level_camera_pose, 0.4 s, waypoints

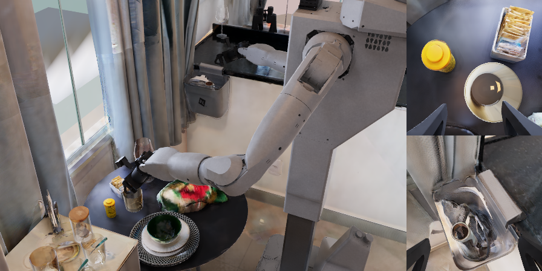R 105 1071 2321, -55 57 61, 75 1 66, 88. L -297 1210 1393, -46 85 26, 49 -1 87, 54. Base. Camera 1349, 0 56 83, 100 0 0
R526768830445557561575501566088 L426803598454585526549499587054 B500500500

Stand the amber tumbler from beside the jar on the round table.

R526768830445557561575501566090 L433792593454585526549500587090
